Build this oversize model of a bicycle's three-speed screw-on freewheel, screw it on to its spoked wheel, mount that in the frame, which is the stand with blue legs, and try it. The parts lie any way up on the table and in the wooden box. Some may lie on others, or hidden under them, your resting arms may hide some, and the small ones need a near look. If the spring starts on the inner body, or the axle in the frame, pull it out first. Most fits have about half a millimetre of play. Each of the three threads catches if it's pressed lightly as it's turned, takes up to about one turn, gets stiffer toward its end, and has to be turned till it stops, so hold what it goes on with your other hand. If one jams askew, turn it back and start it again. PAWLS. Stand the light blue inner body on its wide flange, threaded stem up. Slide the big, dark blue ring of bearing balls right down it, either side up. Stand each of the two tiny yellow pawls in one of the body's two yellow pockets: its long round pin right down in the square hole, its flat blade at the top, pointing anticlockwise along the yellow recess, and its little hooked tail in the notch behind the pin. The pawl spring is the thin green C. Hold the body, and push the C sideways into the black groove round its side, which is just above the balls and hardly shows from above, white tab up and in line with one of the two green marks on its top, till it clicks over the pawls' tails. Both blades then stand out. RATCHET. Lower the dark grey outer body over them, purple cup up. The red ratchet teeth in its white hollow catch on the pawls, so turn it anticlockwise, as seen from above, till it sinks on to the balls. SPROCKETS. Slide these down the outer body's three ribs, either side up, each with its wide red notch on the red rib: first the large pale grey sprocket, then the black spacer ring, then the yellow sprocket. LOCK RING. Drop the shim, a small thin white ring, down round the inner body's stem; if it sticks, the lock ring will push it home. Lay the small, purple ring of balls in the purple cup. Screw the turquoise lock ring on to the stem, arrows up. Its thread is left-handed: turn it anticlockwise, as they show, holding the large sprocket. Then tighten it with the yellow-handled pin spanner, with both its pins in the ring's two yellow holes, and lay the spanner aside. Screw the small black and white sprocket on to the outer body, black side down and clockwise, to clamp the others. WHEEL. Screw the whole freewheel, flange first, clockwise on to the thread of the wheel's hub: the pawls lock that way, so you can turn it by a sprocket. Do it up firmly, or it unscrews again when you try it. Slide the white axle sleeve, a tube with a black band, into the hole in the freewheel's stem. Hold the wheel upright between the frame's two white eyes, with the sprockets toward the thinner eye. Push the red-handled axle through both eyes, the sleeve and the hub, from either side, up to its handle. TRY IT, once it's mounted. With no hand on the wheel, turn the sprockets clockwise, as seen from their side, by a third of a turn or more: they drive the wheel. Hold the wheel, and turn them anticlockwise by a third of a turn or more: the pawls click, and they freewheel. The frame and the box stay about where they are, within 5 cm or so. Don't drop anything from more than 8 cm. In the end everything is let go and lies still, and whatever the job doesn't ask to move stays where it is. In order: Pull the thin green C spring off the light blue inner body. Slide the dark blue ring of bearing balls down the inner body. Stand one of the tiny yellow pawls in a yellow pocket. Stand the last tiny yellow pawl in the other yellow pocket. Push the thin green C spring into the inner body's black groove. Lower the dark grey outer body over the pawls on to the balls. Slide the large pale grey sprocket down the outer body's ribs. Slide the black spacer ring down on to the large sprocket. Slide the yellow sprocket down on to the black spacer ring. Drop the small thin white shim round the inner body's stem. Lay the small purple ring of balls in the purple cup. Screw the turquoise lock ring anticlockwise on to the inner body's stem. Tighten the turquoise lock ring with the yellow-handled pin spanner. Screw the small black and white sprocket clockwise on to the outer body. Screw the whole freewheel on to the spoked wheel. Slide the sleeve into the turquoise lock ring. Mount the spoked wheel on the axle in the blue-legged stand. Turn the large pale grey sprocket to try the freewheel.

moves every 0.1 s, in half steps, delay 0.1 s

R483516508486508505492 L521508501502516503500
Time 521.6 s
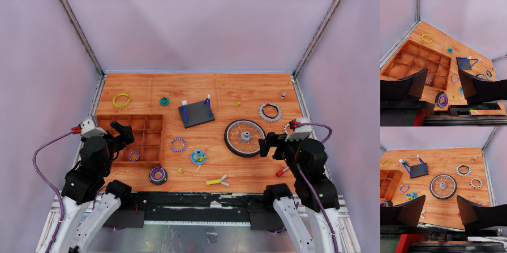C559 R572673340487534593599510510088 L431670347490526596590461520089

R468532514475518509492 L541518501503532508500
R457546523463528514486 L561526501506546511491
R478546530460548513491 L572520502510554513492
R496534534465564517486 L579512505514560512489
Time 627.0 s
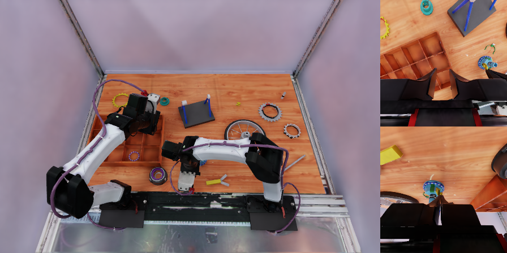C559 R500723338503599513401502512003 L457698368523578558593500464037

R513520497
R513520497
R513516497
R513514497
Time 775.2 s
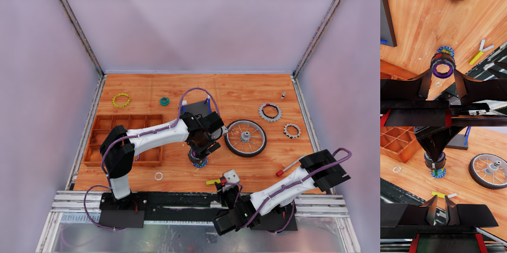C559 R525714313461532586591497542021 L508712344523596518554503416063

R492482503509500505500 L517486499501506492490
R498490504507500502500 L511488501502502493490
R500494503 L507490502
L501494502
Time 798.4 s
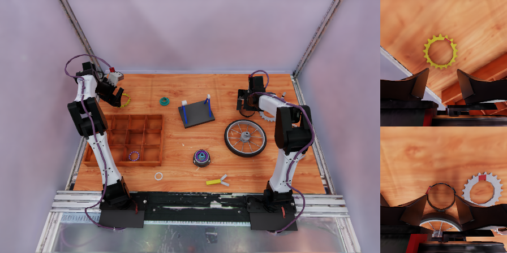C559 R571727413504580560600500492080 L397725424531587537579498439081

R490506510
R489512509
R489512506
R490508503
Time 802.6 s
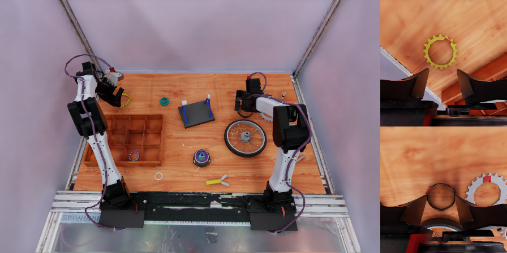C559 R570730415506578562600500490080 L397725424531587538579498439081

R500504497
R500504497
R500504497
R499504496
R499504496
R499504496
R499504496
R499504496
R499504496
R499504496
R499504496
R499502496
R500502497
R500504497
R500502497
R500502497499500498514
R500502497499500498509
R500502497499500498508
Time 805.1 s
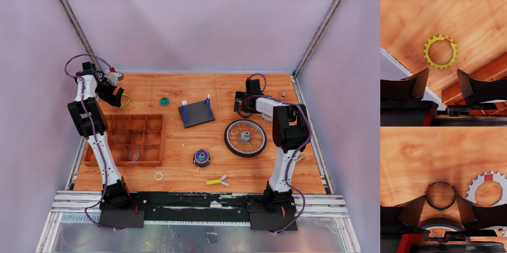C559 R570732413506580560600499490087 L397725424531587538579498439081

R567424479487498503500
R584422481488498504500
R594420481488498504495
R589420482488494504495
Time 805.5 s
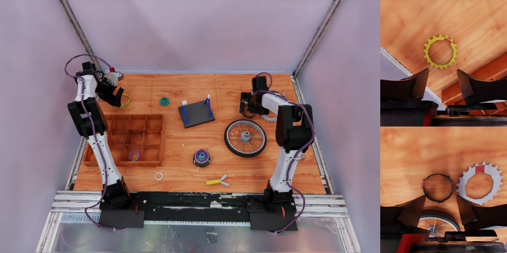C559 R578730407506587549599499489087 L397725424531587538579498439081

R580424479488492504500
R577430476487492503500
R572440475487492503500
R563448477488492504500
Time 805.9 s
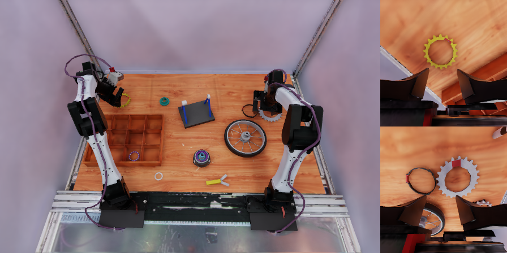C559 R591725403505592539599499490083 L397725424531587538579498439081

R554458481490492503500
R539468488492494503500
R526486495497494502500
R517494499
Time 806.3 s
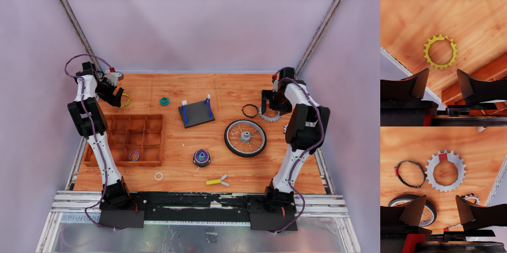C559 R598722400503595532600499491083 L397725424531587538579498439081

R516498505502496503500
R518500507
R518504507
R518506507
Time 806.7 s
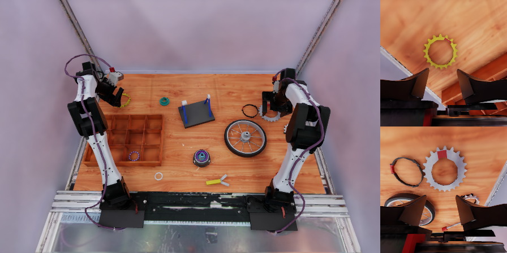C559 R599723399502595530600500493083 L397725424531587538579498439081

R516504508506500501500
R514500512507500500500
R515494516507500500500
R515490516507500500500
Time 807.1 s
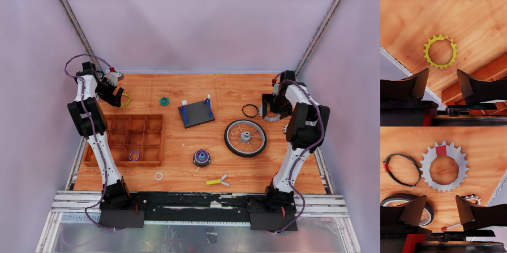C559 R599726397501596528600500493083 L397725424531587538579498439081

R515486516510500500500
R516484518510500500500
R516482518510500500500
R512482516510500500500
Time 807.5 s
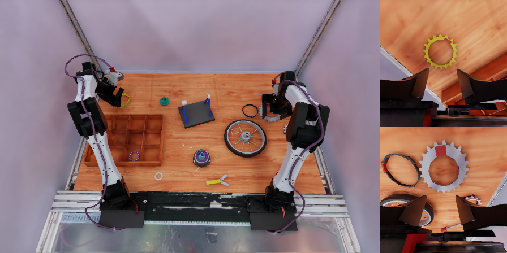C559 R600726397501596528600500494083 L397725424531587538579498439081

R507482515507500500500
R503482513507500500500
R500484513507500500500
R500486510
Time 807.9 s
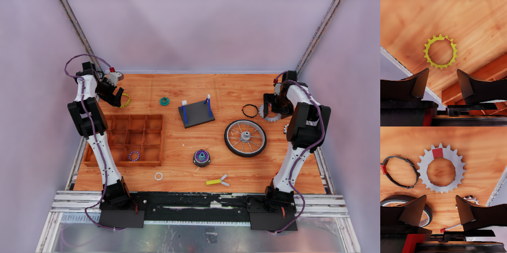C559 R601726398501595530600501493083 L397725424531587538579498439081

R500488507
R501488504
R500488503
R500490503
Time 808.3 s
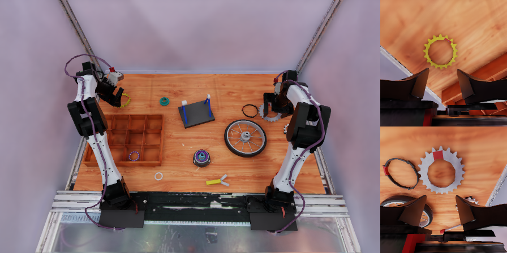C559 R601726399501595531600501493083 L397725424531587538579498439081

R501490502
R500490500
R500492500
R500496500
hold
R499506498
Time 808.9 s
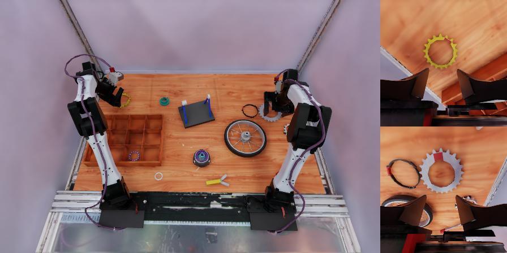C559 R601724400502594533600500493083 L397725424531587538579498439081

R499506498
R499506498
R500506497
R500506497
R500506497
R500510497496500501500
R502516499
R500520497
R500526497
R500528497
R502534496
R500540493493500500500
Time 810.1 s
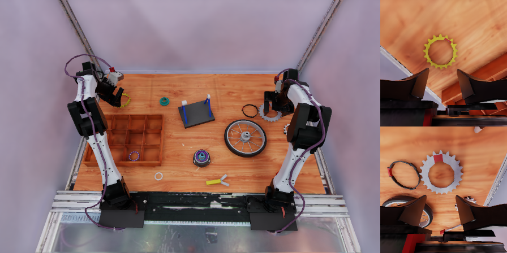C559 R602724400502594534600500493083 L397725424531587538579498439081

R500542490491500502500
R499548486491500502500
R499552486490500503500
R498552484488500501500
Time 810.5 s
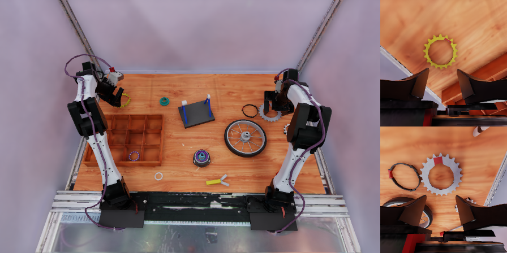C559 R602724401502593535600500493083 L397725424531587538579498439081

R499552486490500503500
R499554486491500502500
R498552484490500503500
R499546486488500501500
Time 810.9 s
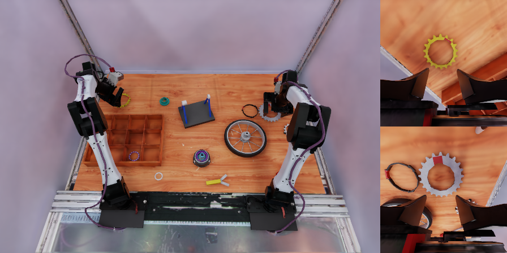C559 R602727401502594535600500493083 L397725424531587538579498439081

R499540488490500503500
R500536487491500502500
R500534487491500502500
R499534488491500502500
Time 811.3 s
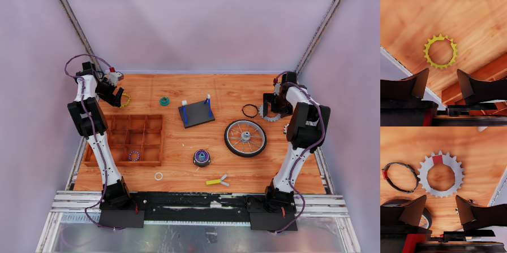C559 R602728401502594535600500493083 L397725424531587538579498439081

R499532486491500502500
R500526487491500502500
R500512490
hold
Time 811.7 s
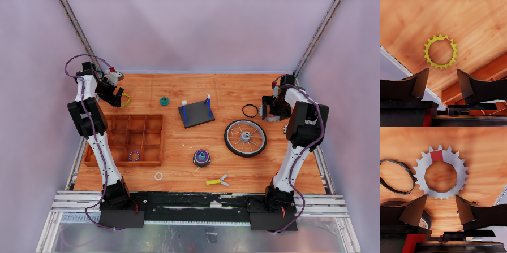C559 R601732399501595531600501493083 L397725424531587538579498439081

R500496500
R500494500
R500496500
R500496500
R500496500
R500496500
R500496500
R500496500
R500496500
R501496502
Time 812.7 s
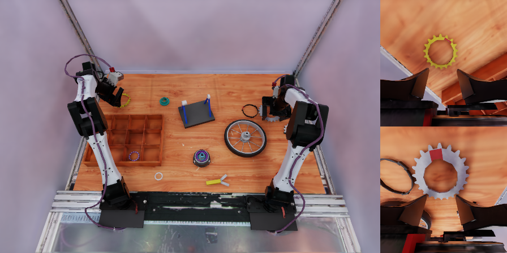C559 R601733399501595530600501493083 L397725424531587538579498439081

R501496502
R500494503
R501494504
R501494504
R501496504
R501496502
R501498502502500499460
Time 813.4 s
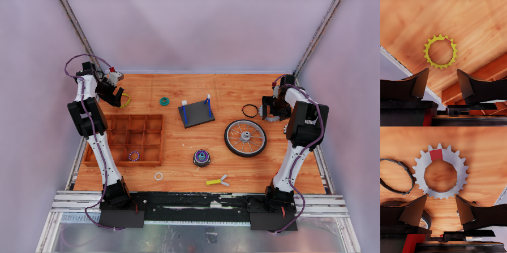C559 R601732399501595530600501493083 L397725424531587538579498439081

R501498502502500499460
R501498502502500499460
R501498502502500499460
R500498500502500499460
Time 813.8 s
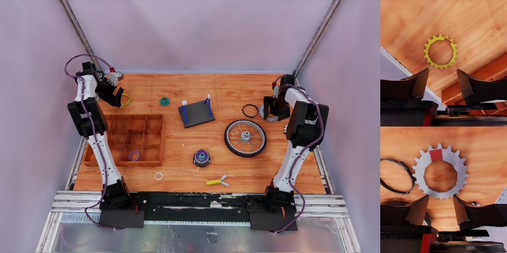C559 R601732399501595530600501493069 L397725424531587538579498439081

R501498502502500499460
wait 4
R498462501
R498424501
R485400491
R474384482
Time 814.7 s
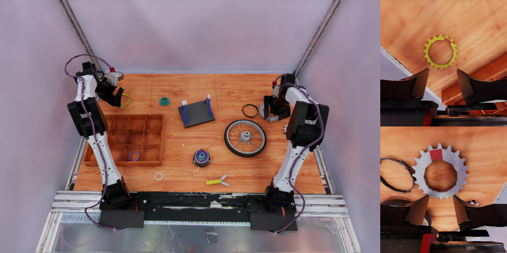C559 R601729399501595530600501493069 L397725424531587538579498439081

R450410458
R429442441494502502490
R413472433491504502490
R410494423487504503490
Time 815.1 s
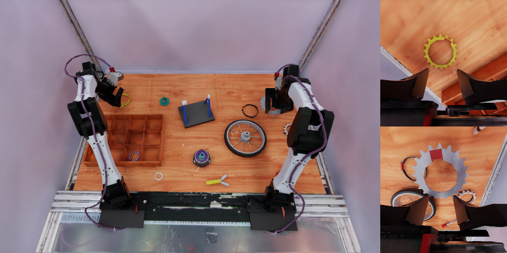C559 R596714397502593536600500495069 L397725424531587538579498439081

R417500425488506501490
R422496428492508499490
R425492432494510499490
R423492433494510499490
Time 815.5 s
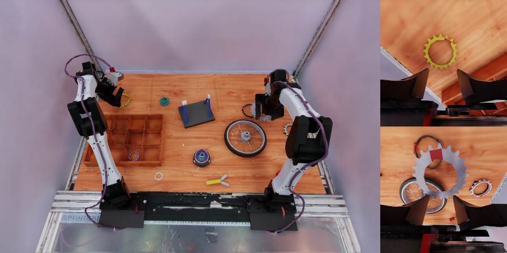C559 R583713387500595532600501496069 L397725424531587538579498439081

R426494433494510499490
R428500432493510498490
R428502429492510496490
R429502431492510496490
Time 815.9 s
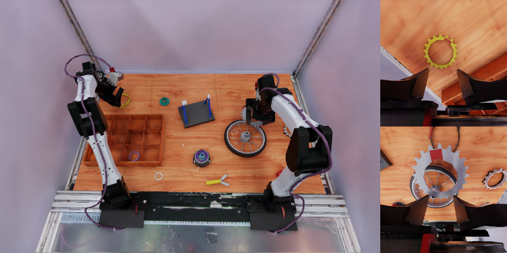C559 R571710378500594533600502496069 L397725424531587538579498439081

R431502430492512496490
R432504428492512496490
R435506429492512496490
R435508429492512496490
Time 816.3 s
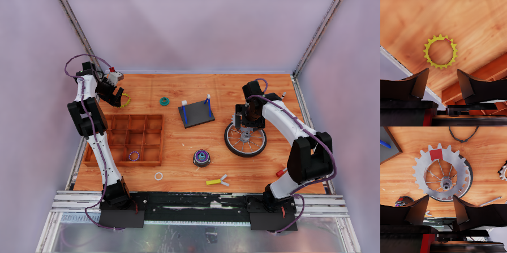C559 R558709370499595533600502496069 L397725424531587538579498439081

R438510429494512495490
R438512429492514493490
R441512429492514493490
R440512432494514492490
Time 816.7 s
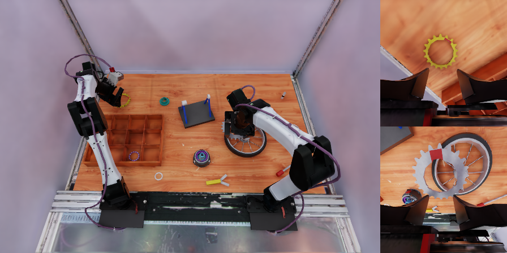C559 R546709360498595532600503496069 L397725424531587538579498439081

R443514433494514492490
R445514431495514491490
R445516431495514491490
R447518435494514489490
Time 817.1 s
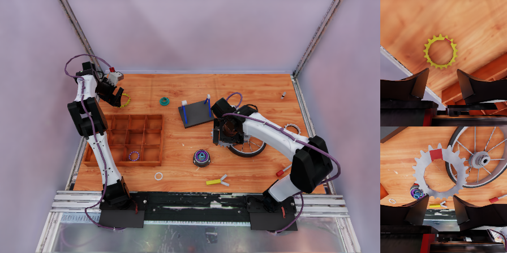C559 R534709351498595531600504496069 L397725424531587538579498439081

R444520437494514489490
R445522441496514488490
R440520445497514490490
R444520450499514488490
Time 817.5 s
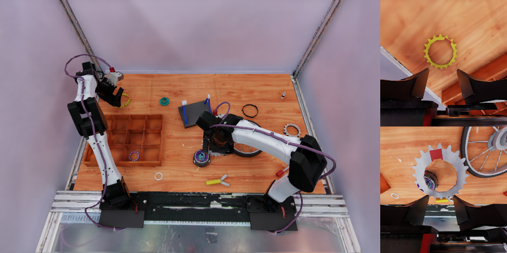C559 R523711341498596529600503495069 L397725424531587538579498439081

R451520459500514490490
R463522468501514489490
R475522474501512489490
R483518481503510488490
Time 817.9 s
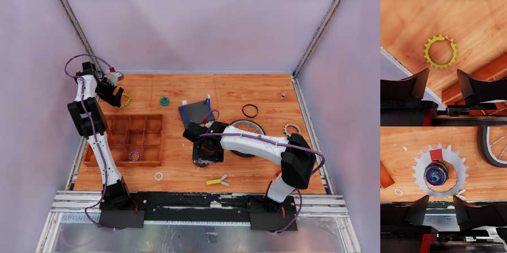C559 R514713334499596528600503493069 L397725424531587538579498439081

R491522489503508488490
R501526494503508488490
R506530498503506488490
R507532500503506488490
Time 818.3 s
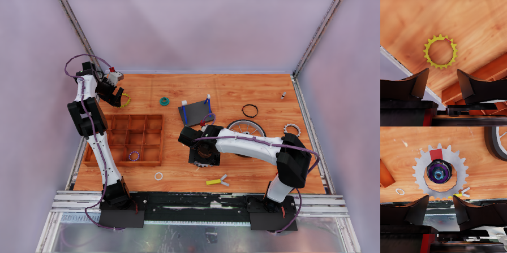C559 R511714332500596528600503491069 L397725424531587538579498439081

R506538498503504488490
R508542497502504486490
R509542495502502486490
R510534497502502486490
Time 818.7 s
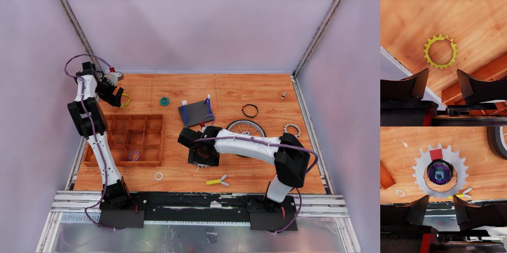C559 R510716332500596528599503490069 L397725424531587538579498439081

R513528497503502488490
R513526497503502488490
R513526497502502486490
R513524497502502486490
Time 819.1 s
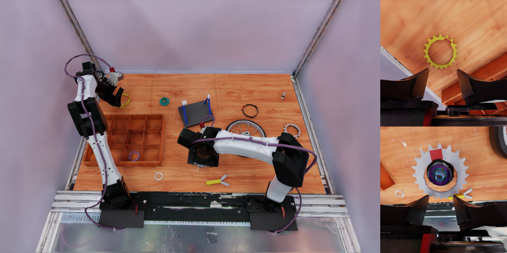C559 R510717332500596528599503490069 L397725424531587538579498439081

R512520496501502489490
R510512497501502492490
R509504498
R507500500
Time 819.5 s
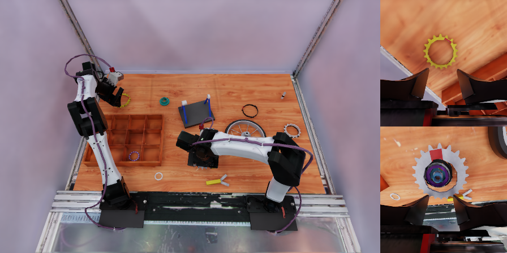C559 R511720332504596529599499489069 L397725424531587538579498439081

R506500498
R506500498
R503500498
hold
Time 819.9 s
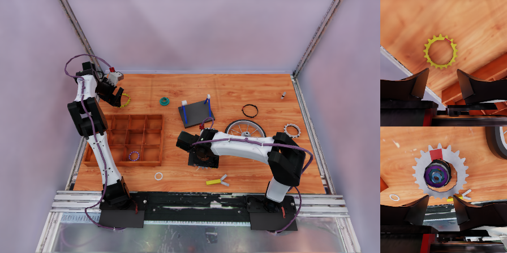C559 R511720332505595530599498489069 L397725424531587538579498439081

hold
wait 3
R491500502
R485500504
R481498505500502503490
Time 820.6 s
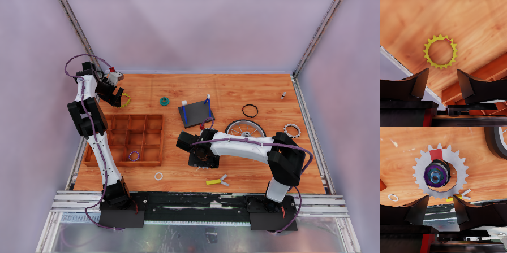C559 R512720332506595529599497489069 L397725424531587538579498439081

R475496507
R478494504
R481500502
R486502501
